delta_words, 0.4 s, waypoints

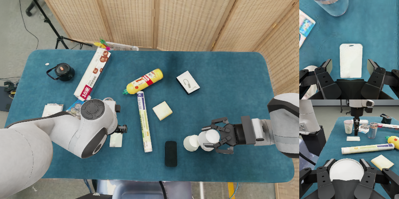R 220 688 119, -90 43 -1, 0 1 100, 50. L -169 807 165, -1 100 0, 100 1 -2, 69. Camera 865, 0 93 37, 100 0 0

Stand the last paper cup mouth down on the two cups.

R left 1 down 18 near 1 tipaway 1 close 1 L right 3 down 39 near 1 tipright 1 close 1
